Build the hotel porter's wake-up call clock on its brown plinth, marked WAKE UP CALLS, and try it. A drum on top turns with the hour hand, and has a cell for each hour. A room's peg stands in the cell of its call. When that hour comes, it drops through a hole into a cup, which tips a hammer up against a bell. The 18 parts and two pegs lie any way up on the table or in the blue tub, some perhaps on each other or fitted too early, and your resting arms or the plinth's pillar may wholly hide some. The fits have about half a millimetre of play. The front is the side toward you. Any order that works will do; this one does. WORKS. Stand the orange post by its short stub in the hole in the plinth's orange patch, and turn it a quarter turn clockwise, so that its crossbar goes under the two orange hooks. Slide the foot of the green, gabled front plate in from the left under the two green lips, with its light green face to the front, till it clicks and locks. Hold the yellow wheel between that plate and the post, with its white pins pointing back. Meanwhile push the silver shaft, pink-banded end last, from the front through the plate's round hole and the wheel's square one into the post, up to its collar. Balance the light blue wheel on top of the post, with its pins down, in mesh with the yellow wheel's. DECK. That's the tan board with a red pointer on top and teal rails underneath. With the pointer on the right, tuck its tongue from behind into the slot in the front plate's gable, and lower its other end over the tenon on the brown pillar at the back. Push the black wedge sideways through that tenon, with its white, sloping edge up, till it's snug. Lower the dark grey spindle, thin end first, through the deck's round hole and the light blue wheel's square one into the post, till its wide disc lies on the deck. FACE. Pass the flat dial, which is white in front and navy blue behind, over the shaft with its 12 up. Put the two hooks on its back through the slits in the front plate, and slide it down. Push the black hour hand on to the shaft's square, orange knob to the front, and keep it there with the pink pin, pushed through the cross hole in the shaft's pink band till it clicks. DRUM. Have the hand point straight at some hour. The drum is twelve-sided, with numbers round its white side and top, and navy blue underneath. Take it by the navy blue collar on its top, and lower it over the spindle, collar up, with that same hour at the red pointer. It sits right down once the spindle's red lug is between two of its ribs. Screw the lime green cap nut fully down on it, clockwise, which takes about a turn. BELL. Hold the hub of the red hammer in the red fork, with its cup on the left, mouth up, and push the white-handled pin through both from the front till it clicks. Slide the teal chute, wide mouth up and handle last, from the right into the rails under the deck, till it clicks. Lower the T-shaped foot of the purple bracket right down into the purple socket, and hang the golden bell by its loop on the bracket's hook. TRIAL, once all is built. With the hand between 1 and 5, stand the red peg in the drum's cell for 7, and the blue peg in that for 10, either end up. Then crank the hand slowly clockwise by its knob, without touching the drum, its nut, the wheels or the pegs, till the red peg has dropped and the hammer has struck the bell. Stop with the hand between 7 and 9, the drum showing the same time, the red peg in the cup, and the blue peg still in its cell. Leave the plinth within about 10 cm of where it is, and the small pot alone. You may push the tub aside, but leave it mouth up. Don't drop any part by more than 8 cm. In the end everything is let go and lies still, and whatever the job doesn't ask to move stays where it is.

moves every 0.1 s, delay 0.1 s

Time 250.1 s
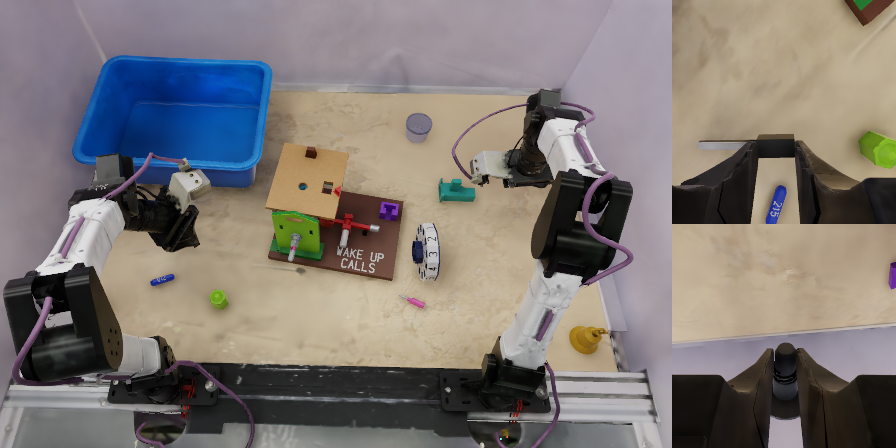C562 R610718394517597517494484598015 L435715358554579528562485423027

R409456511537516526490 L541449498459469477490
R405456513539514530490 L539451496459471479490
R404455513539511535490 L536457496461474481490
R404453514539509540490 L534461496464477483490
R403449511536505545490 L532469495467481485490
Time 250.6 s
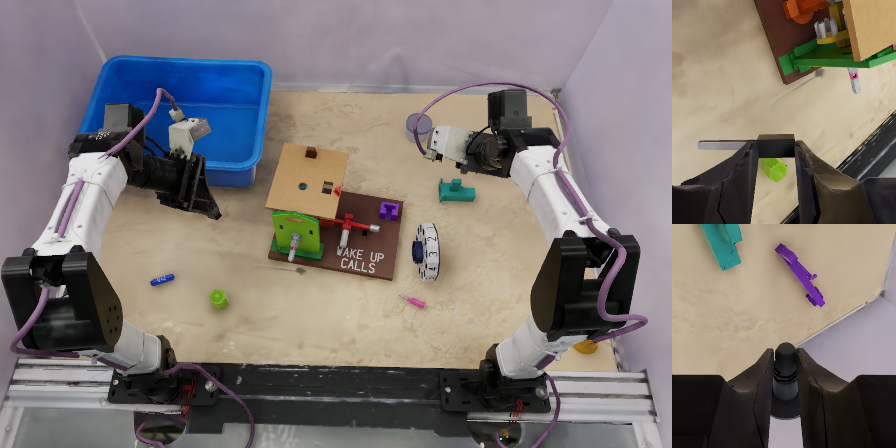C562 R578698393499583556517445582015 L447695363564574518573448455027

R401445510535501548490 L531473496471485487490
R400442505532496551490 L528479496475488489490
R400439501529492552490 L525483497479491491490
R401437495525487552490 L519488498484494494490
R403434490523484552490 L514492500488496495490
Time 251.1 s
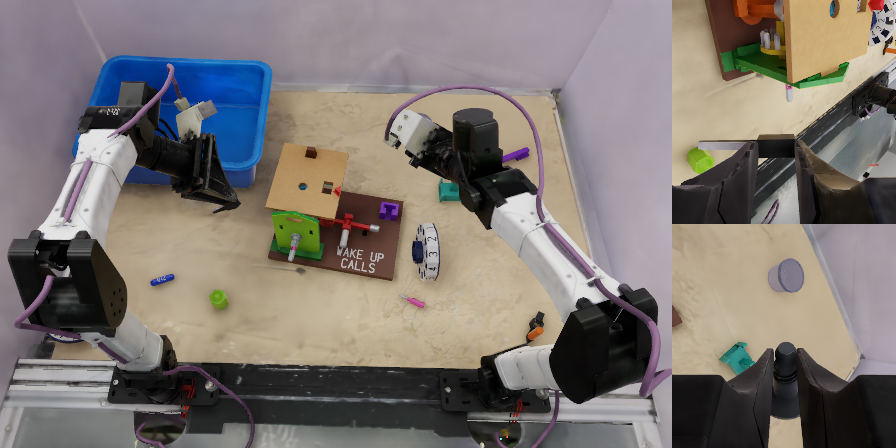C562 R547682391470552580544433560015 L456686364571570510570432479027

R408437485518482551490 L509495501491497497490
R413439481515481550490 L506497500493498498490
R420445480509481547490 L505497500495499498490
R425453479504480545490 L505498500496499498490
R430473481497481541490 L505498501496499498490
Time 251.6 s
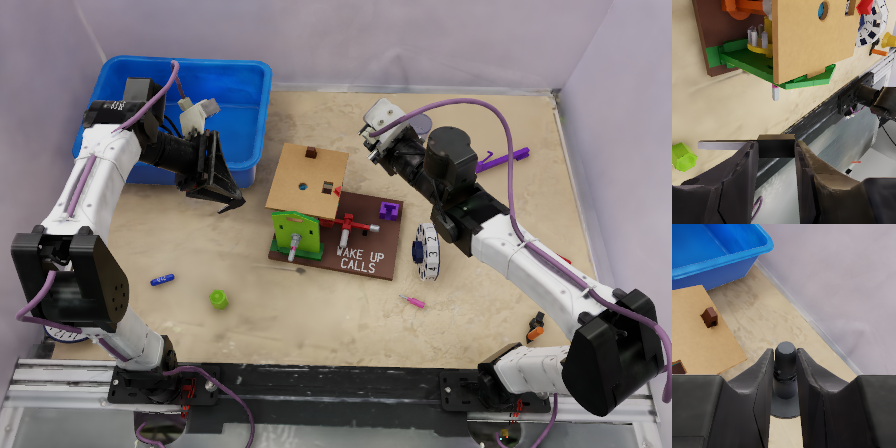C562 R513662384437507577567455559015 L458684364572569507569429486027

R434490483491481537490 L504498501496499499490
R443506485487483530490 L504498501497499499490
R451514486486485526490 L502499500
R464518490491490518490
R471520492495493513490
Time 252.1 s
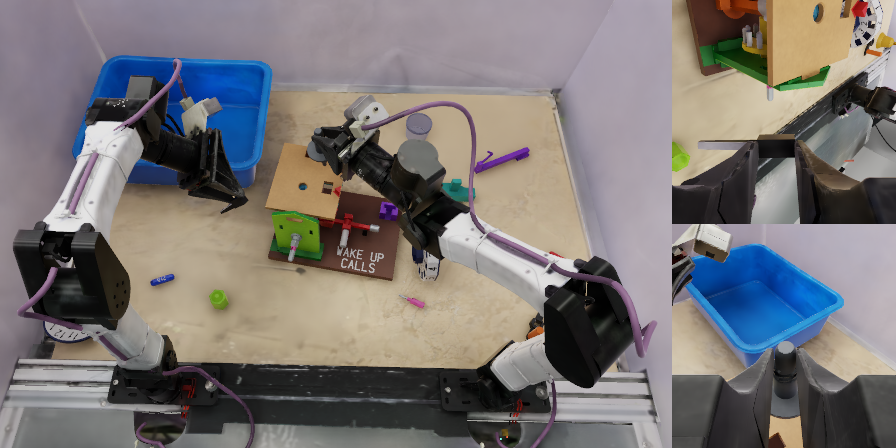C562 R493661379426492567567488573015 L460684364573568506568428489027

R479519494499495508490
R484517496500496505490
R490511498501498504490
R492506499502498504490
R493505499502498504490
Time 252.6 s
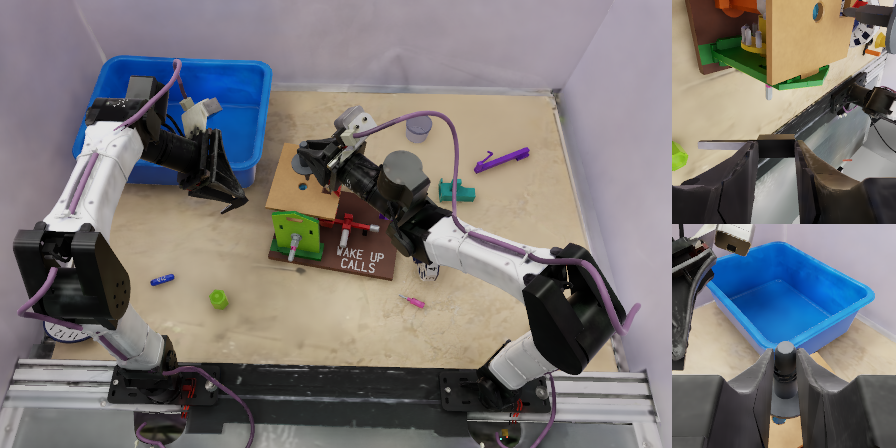C562 R488666378424491564564495576015 L460684364573568506568428489027

R493506499502498503490
R493507499502498503490
R493508499502498503490
R493506499502498503490
R495500499502499503490
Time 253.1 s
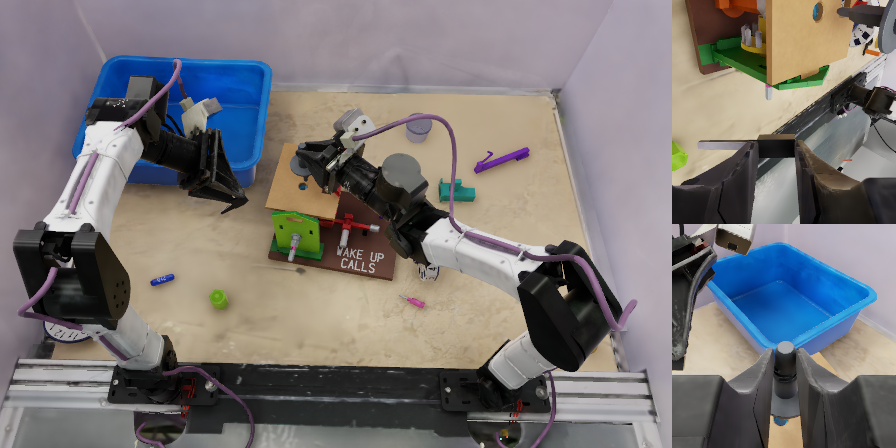C562 R487669378423491564564496577015 L460684364573568506568428489027

R498491499503499503490
R500487499503499503490
R500491499502500502490
R501494499
R501496500
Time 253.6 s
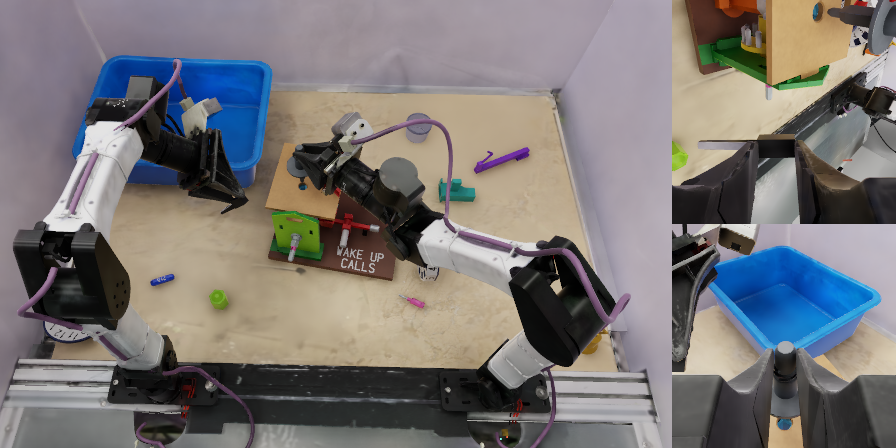C562 R486669378423488563564496577016 L460684364573568506568428489027

R501497500
R500497499
R500497499
R500498499
R500498499
R500498499
R501498500
R501498500
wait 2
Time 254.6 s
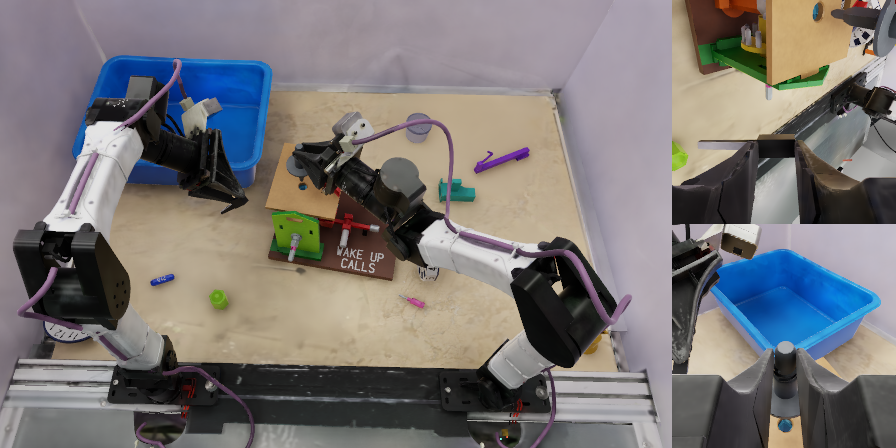C562 R486668377423487563564496577016 L460684364573568506568428489027

hold
hold
hold
hold
hold
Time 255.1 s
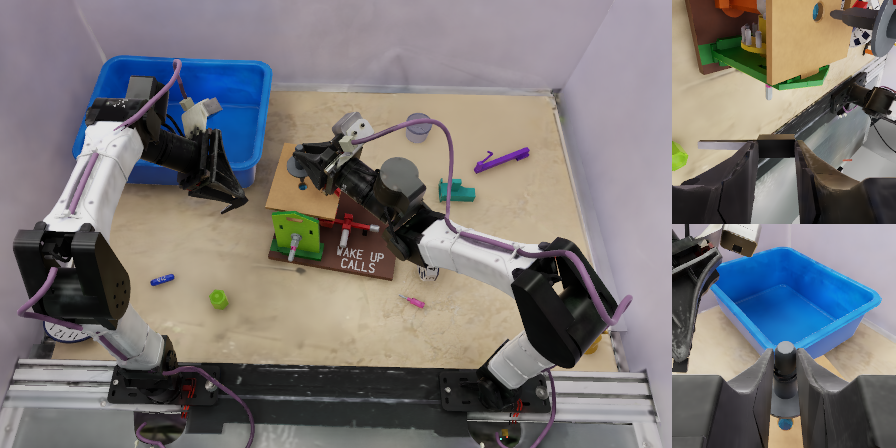C562 R486668377423488563563496577016 L460684364573568506568428489027

hold
R500502501
R500506501500502500490
R500511500500504500490
R500516500499505500490
R500521500499504500490
R501527501499504500490
R502530503499503499490
R501532503
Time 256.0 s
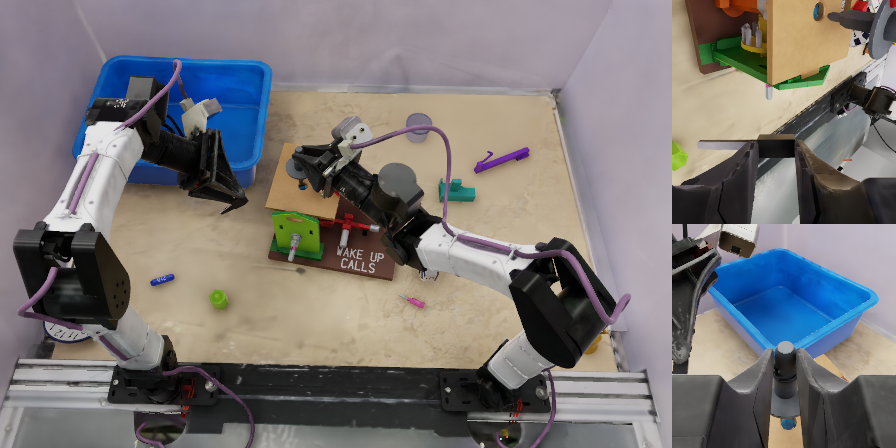C562 R486669377425487565566496575016 L460684364573568506568428489027

R500529502
R500526501
R501524501
R501524501
R501525501
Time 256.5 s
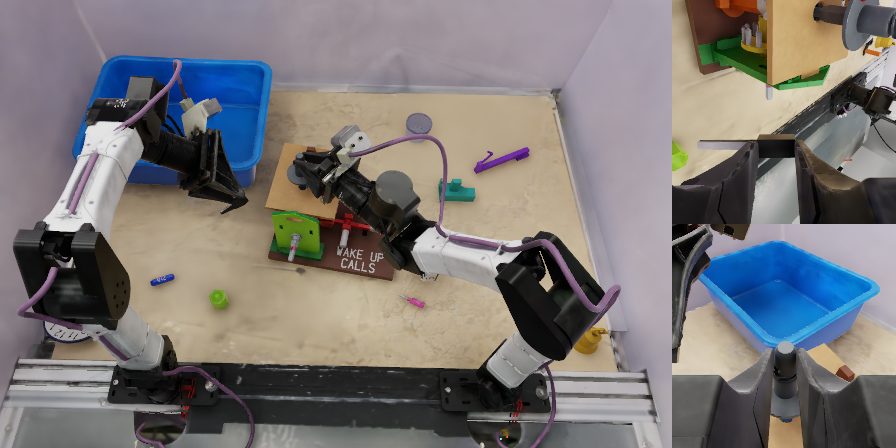C562 R486674377425488565566497575016 L460684364573568506568428489027

R501525502
R502525501
R502527501
R501530502
R501533502498501497490
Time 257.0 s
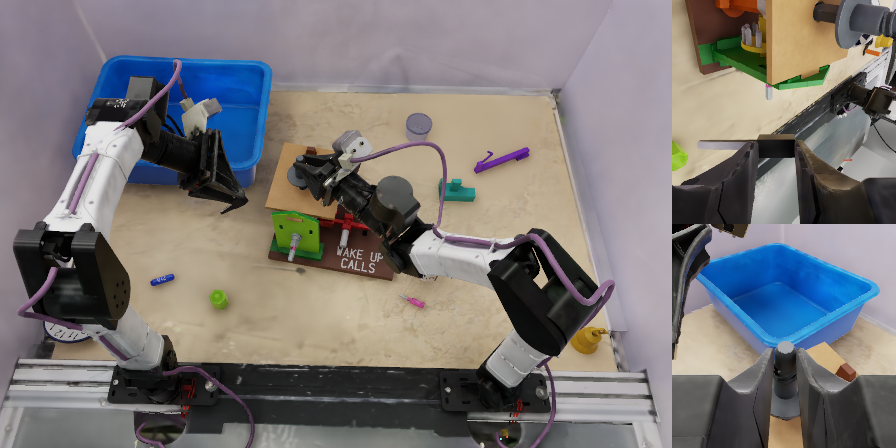C562 R486676377426485565566496575016 L460684364573568506568428489027

R501535502497501497490
R502537501496501496490
R502536501496501495490
R502536501495501494490
R502534502495501494490
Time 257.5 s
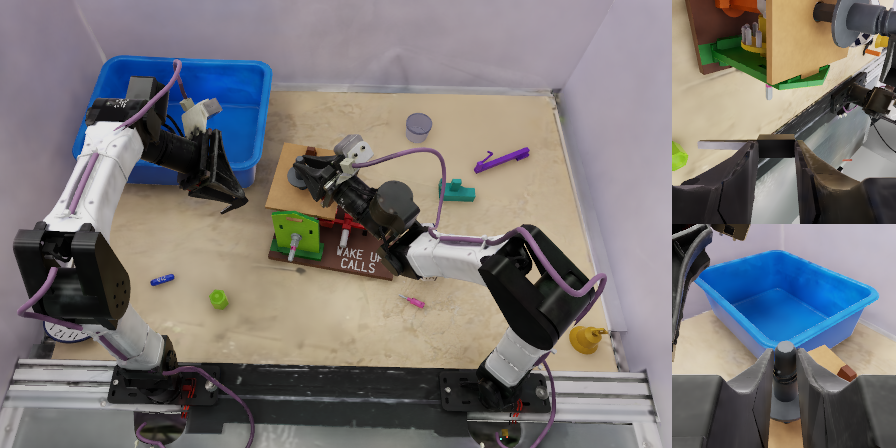C562 R486677377426482565566496575016 L460684364573568506568428489027

R502530501495501495490
R502526501496501496490
R502526501496501496490
R502523501497501496490
R502515501498501497490
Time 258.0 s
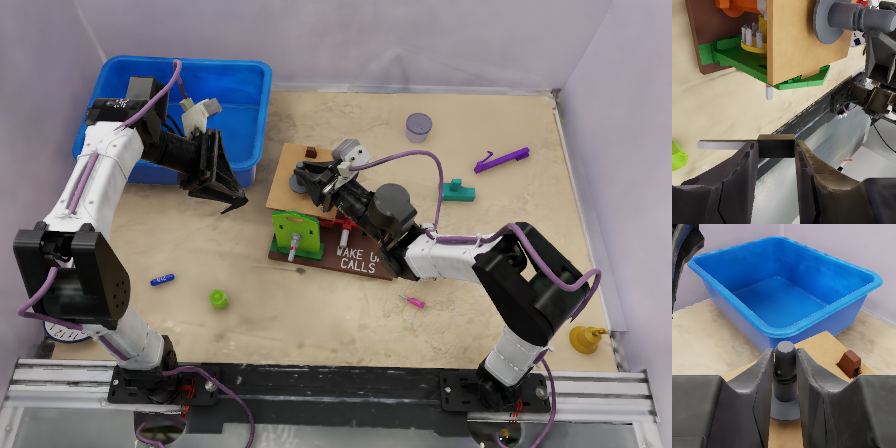C562 R486682378426486565566496575016 L460684364573568506568428489027

R502509500
R502508501
R502508501
R501508501
R501508501
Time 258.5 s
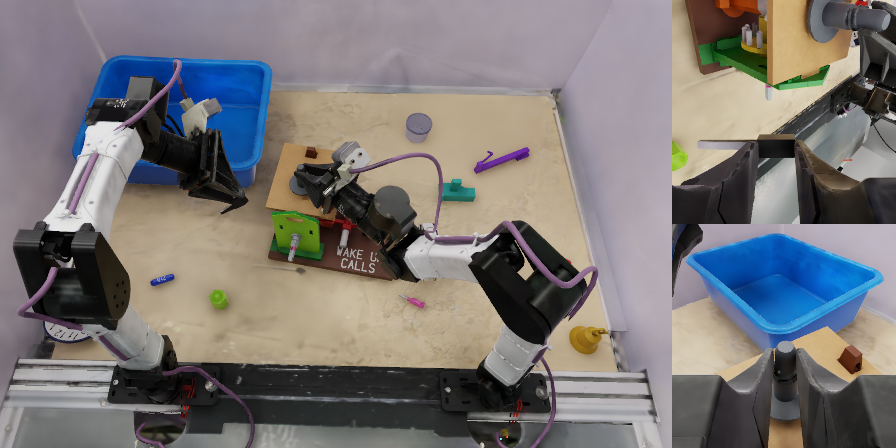C562 R486683377426486565567496575016 L460684364573568506568428489027

R501508501
R501507501
R501507500
R500506500
R500506500
R500503501
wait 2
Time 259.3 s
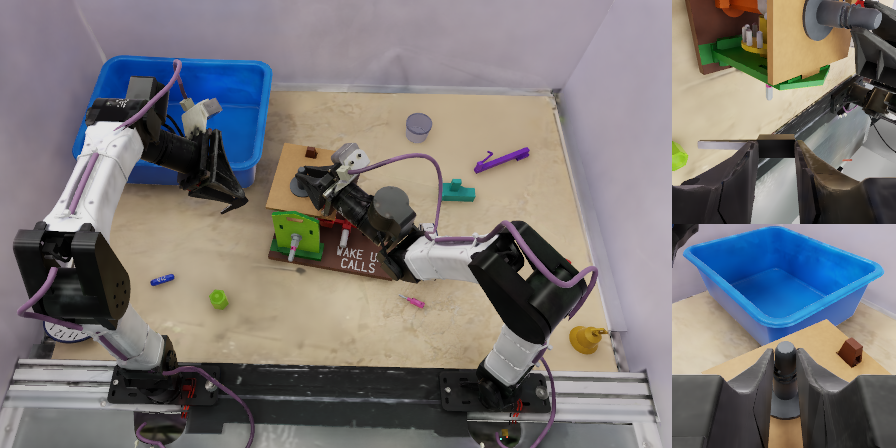C562 R487685377426488566567496574015 L460684364573568506568428489027

R500500500500500500540
R500500500500500500540
R499499500500500500540
R498490500502499503515
R498480500504499506511
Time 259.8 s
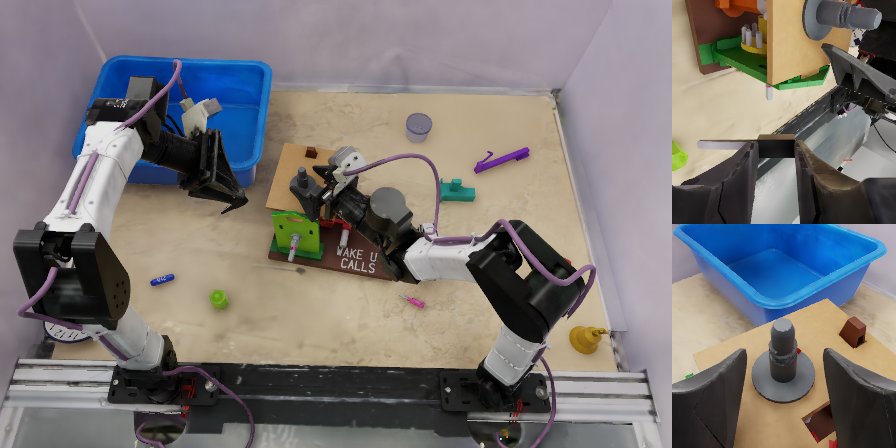C562 R487690378426495567567496574059 L460684364573568506568428489027

R498479500505499506505
R498479499505499506500
R498480499504499506500
R498483499504499505500
R498488500502499503500
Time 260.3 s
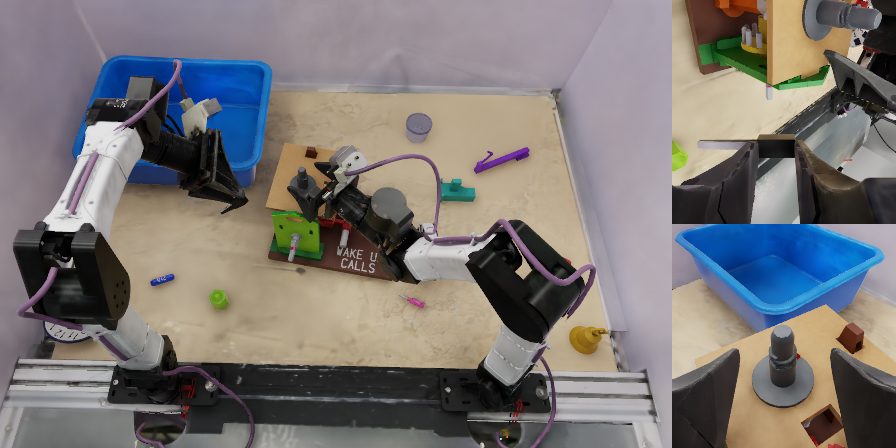C562 R487689378426492567567496574067 L460684364573568506568428489027

R499491500
R503493496
R507493491498499500500
R514489487495498501500
R521488483491497501500
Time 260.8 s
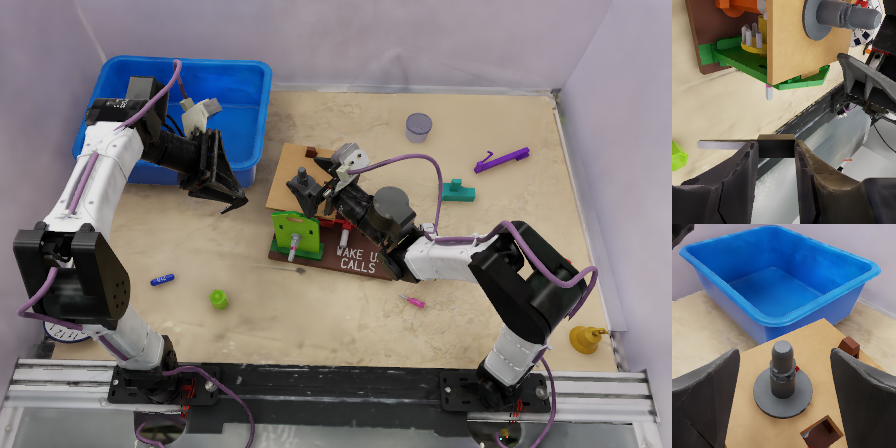C562 R487685378427488567568496574067 L460684364573568506568428489027

R528493483485499500500
R532499486479501498500
R539512488477506491500 L500501501
R545524489477511485500
R553539489479515473500 L500496505504501504490
